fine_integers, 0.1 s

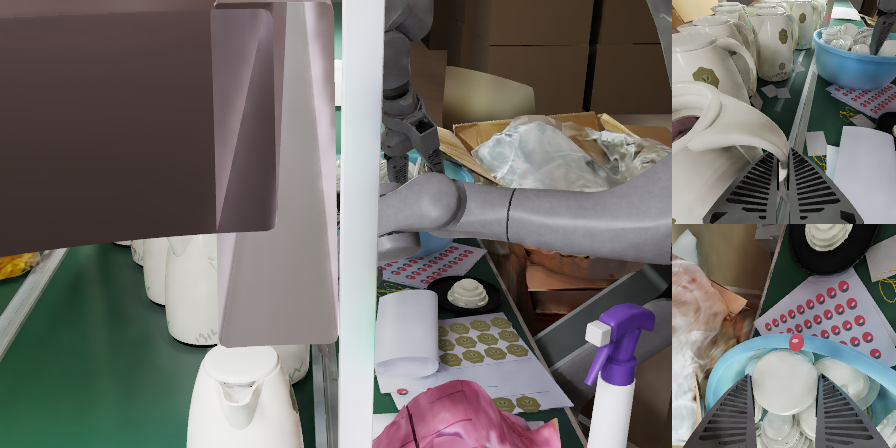R 324 -345 141, -28 -29 -91, 86 35 -37, 82. L 539 61 125, 20 -73 -65, -96 -26 -1, 12. Camera 577 1222 714, -5 -92 -38, -100 5 0
32427,-34474,14085,-16372,-25188,6236,8230,53873,6092,12460,19594,-14996,9110,1181

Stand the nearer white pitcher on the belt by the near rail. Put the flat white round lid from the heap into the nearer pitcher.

32843,-34280,15124,-16381,-25192,6195,6034,53832,6125,13704,19602,-14985,9122,0
